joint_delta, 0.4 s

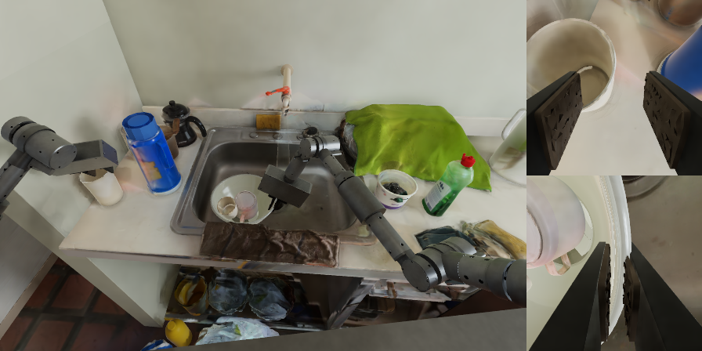R joints 140 -110 -76 -54 14 84 40, 619 -84 -41, 11 28 -95, -38 -88 -30, 6. L joints 59 87 -80 -101 -9 94 -44, 653 417 155, 54 10 -83, 18 -98 0, 39. Torso joints 403. Base. Head -6 45. Camera 84 -7 657, 70 -6 -71, -9 -100 -1

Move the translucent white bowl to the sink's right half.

R503503499474498529505494 L500500500500500500500501 B500500500 E500500
